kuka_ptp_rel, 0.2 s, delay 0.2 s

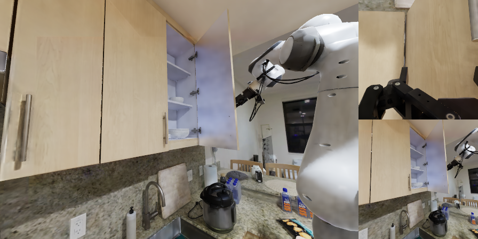R joints -10 -12 -48 -97 46 111 -74, 418 -441 878, 83 9 -55, -12 99 -1, 88. Camera 30 449 709, 73 -68 10, -68 -73 -3

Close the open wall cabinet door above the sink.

PTP_REL {A1 -0.33, A2 -2.85, A3 3.86, A4 -3.51, A5 -1.95, A6 3.47, A7 2.72}
